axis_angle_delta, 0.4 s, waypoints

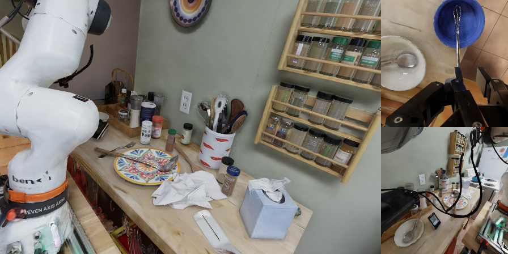R 240 664 193, 7 4 -100, -44 90 0, 25. Camera -88 -514 523, 69 62 -38, 71 -68 18

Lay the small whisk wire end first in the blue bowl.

done
